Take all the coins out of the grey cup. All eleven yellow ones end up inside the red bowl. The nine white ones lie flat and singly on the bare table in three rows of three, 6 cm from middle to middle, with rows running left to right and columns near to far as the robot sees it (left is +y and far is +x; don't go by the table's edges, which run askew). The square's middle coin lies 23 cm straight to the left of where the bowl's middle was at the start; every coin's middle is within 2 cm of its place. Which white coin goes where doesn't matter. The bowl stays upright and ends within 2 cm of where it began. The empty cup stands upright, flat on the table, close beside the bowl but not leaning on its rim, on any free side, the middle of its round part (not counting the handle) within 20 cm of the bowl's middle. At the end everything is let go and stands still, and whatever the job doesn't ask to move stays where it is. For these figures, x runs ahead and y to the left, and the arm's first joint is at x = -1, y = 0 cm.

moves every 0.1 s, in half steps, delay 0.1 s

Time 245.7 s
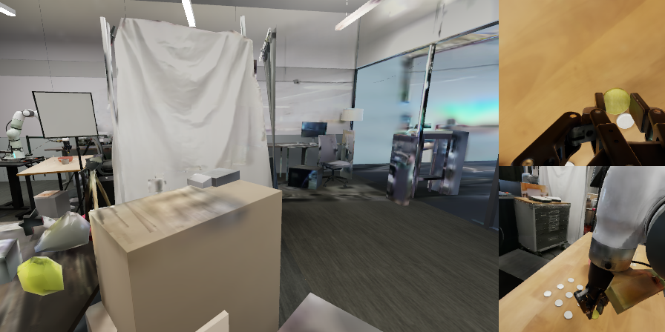C512 R000627999499600500525500597027e000487999

R585486364
R587484359
R588486364500500500490
R587488371
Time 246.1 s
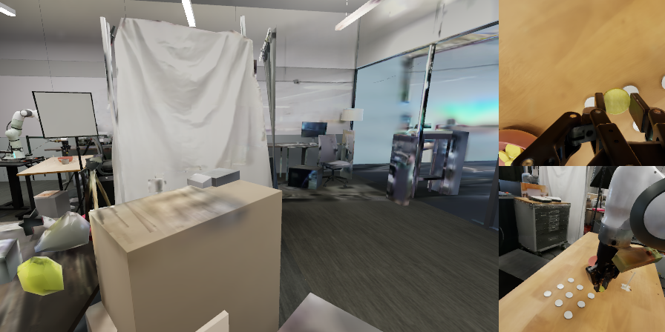C512 R000624999500600500525500597027e000487999

R588490375
R588492375
R591494375
R594494375
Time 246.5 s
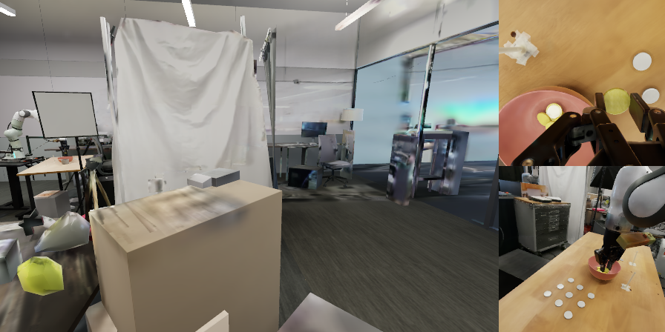C512 R000621999500600498525501597027e000489999

R589518385
R586540396
R562582438
R543614473
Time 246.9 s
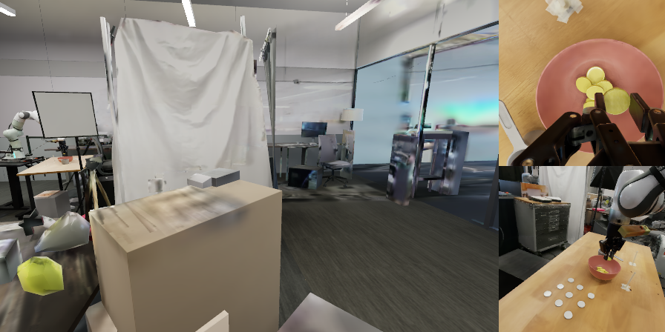C512 R000622999500600499525501597027e000495999

R530618502
R525608515
R525568515
R524534510503502494490
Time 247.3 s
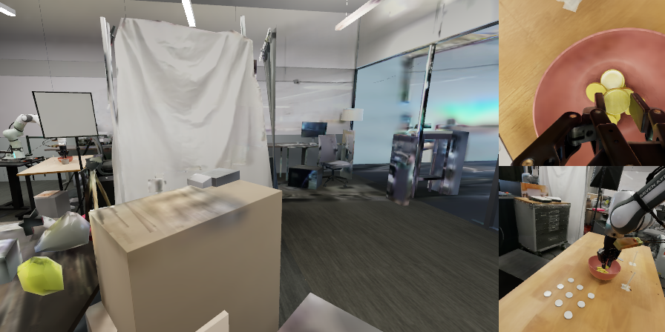C512 R000638999498600498525502597027e000504999

R524508508504502493514
R521498508504502493511
R515496507504502496511
R513498507504502496500
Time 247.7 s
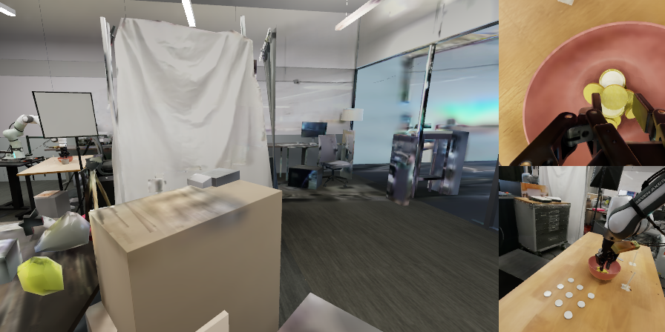C512 R000641999499600498524502597036e000507999

R511468514503498497500
R507440521
R506406558501486499514
R499378592501476501514
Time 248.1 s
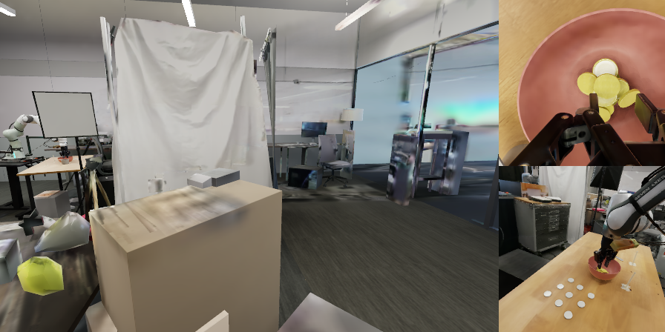C512 R000638999501600500524500597039e000506999

R493362620500470503524
R490360628497466503516
R487366626496464504525
R487374617493464504519
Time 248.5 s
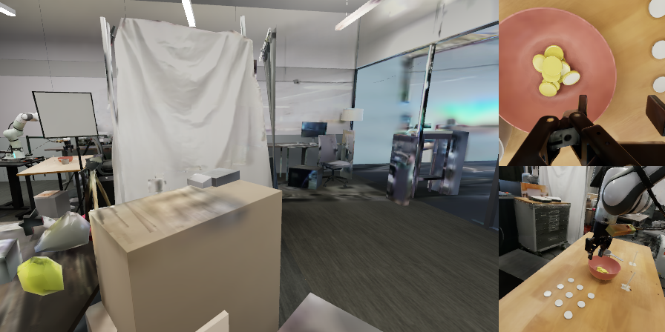C512 R000619999502600503510497599063e000499999

R488396592493468504517
R491416569491474503508
R492450532491482503506
R491474505490490504500
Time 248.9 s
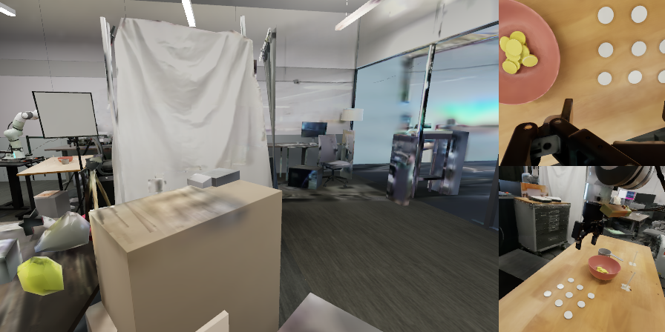C512 R000603999502600504494496600084e000494999

R490490487490496504500
R489496483490498504500
R492498483491498503500
R492496483491498503500
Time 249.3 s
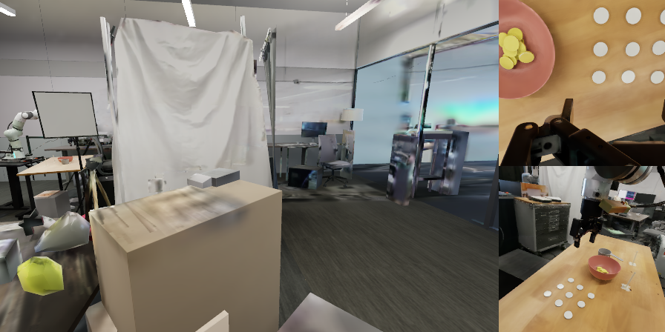C512 R000601999501600503491497600083e000494999

R493496487494500503500
R495496491
R497496494
R499496499
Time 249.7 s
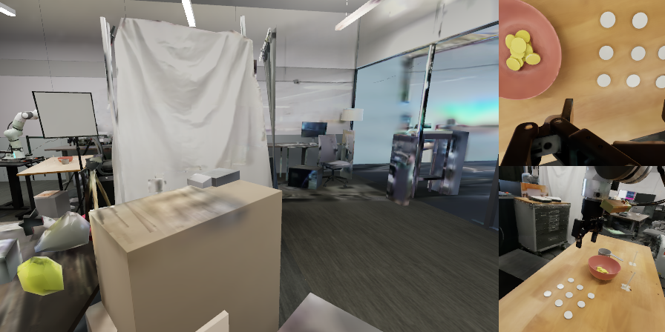C512 R000601999500600501490499600083e000494999

hold
hold
hold
hold
hold
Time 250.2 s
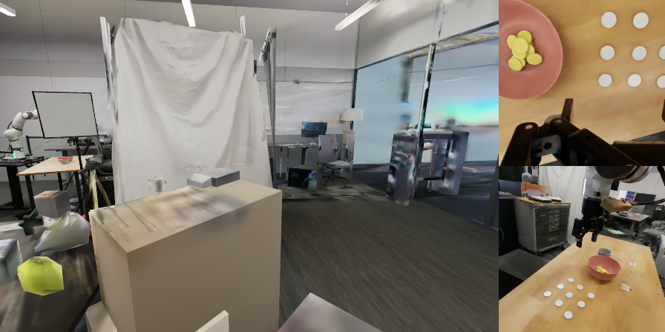C512 R000601999500600500491500600083e000494999

hold
hold
hold
hold
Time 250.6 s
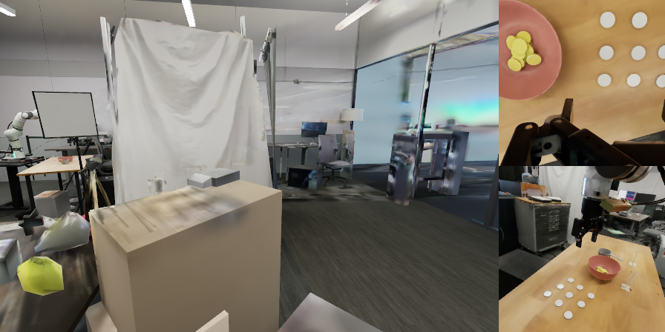C512 R000601999500600500491500600083e000494999

hold
hold
hold
hold
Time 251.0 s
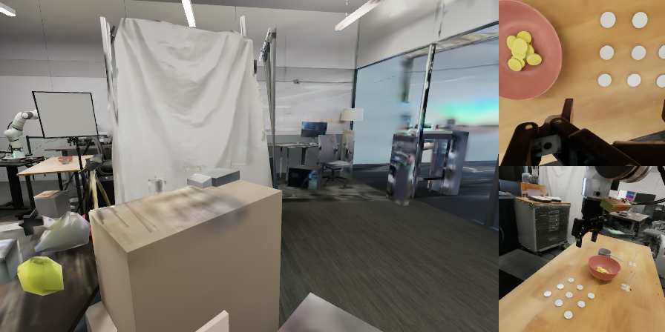C512 R000601999500600500491500600083e000494999

hold
hold
hold
hold
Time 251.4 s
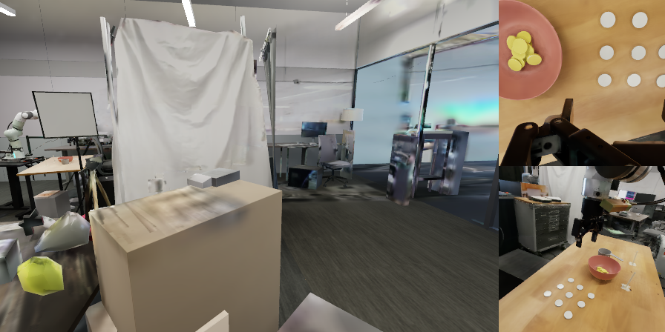C512 R000601999500600500491500600083e000494999

hold
hold
hold
hold
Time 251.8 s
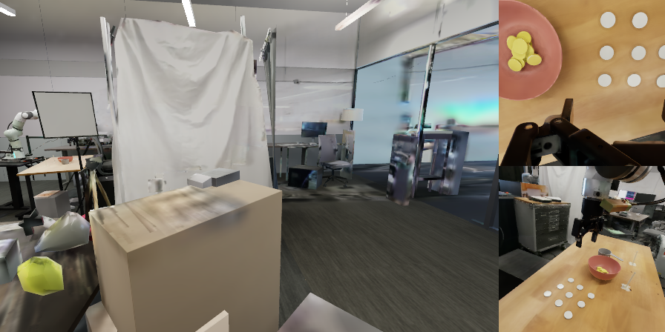C512 R000601999500600500491500600083e000494999

done
